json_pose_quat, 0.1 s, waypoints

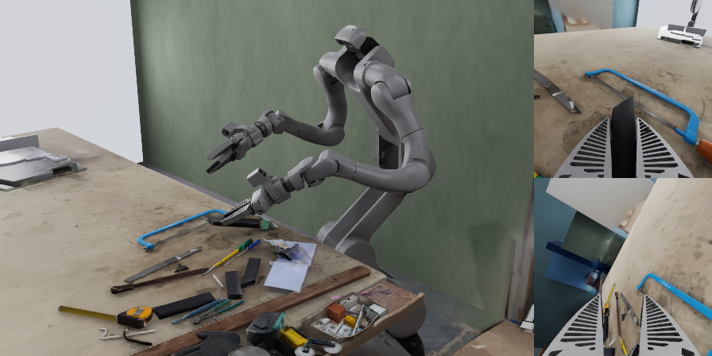R 533 -56 213, 85 43 -29, -3 -52 -86, 66. L 522 96 62, 75 -38 -55, -42 -91 6, 41. Camera 974 1751 835, -32 -88 -34, -94 34 0
{"right": {"position": [0.533, -0.056, 0.213], "rotation": [0.422, -0.762, 0.250, -0.422], "gripper": 0.066}, "left": {"position": [0.522, 0.096, 0.062], "rotation": [0.126, 0.862, -0.174, 0.459], "gripper": 0.041}}

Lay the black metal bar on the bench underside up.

{"right": {"position": [0.533, -0.056, 0.214], "rotation": [0.426, -0.760, 0.251, -0.421], "gripper": 0.067}, "left": {"position": [0.518, 0.102, 0.043], "rotation": [0.105, 0.862, -0.190, 0.457], "gripper": 0.000}}
